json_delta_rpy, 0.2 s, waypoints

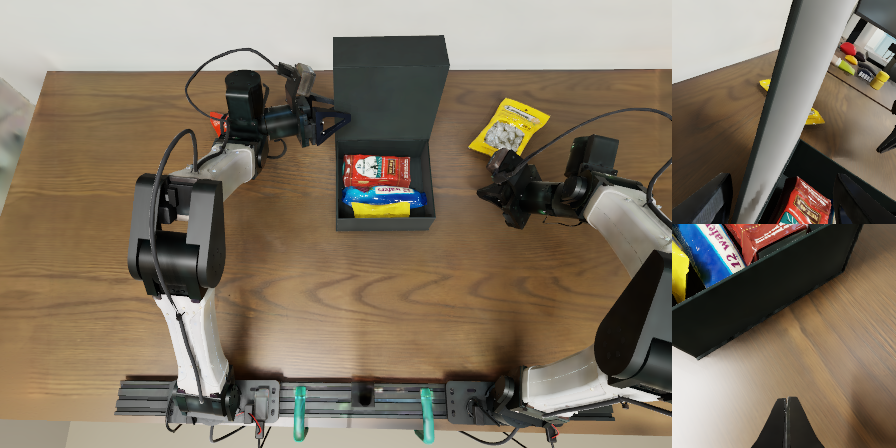R 378 -239 100, 39 59 -70, 84 -54 1, 0. L 515 40 175, 29 -95 -13, -84 -32 44, 48. Camera 68 35 794, 34 2 -94, 1 -100 -2

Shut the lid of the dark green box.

{"right": {"position": {"x": 0.4, "y": 0.2, "z": -0.2}, "rotation": {"roll": -0.1, "pitch": 0.1, "yaw": -0.2}}, "left": {"position": {"x": -38.7, "y": 7.2, "z": 12.5}, "rotation": {"roll": 8.9, "pitch": -15.9, "yaw": -3.5}}}
